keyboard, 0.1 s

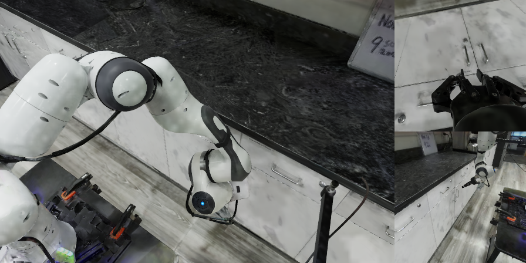R 156 982 582, 41 66 63, -74 -16 65, 43. Camera 790, 0 77 63, 100 0 0

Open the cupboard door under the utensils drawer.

> d2 f7 w6 q1
